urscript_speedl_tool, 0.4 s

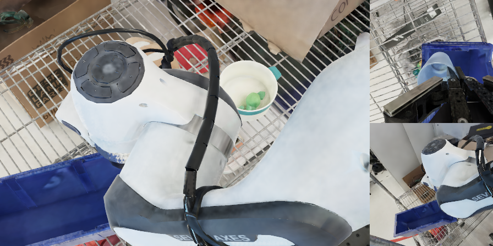R -83 696 261, -3 100 9, 27 10 -96, 5. Camera 864, 0 90 44, 100 0 0

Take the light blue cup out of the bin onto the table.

speedl(in_tool([0.020, -0.110, 0.067, 0.00, 0.00, 0.00]), a=5)
rq_move(255)
